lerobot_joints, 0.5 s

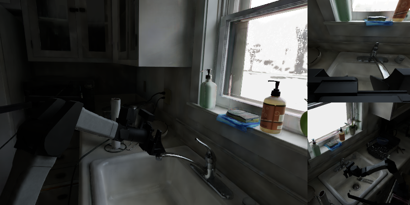R joints 25 121 90 8 36 14, 566 161 136, 92 -22 -32, -23 -97 0, 74. Camera 80 -370 503, 63 74 -23, 77 -64 3
{"j1.pos": 24.8, "j2.pos": 121.4, "j3.pos": 90.2, "j4.pos": 7.7, "j5.pos": 35.7, "j6.pos": 14.4, "grip.pos": 100}

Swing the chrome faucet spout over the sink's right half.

{"j1.pos": 17.9, "j2.pos": 107.8, "j3.pos": 70.0, "j4.pos": 16.7, "j5.pos": 25.9, "j6.pos": 9.2, "grip.pos": 100}
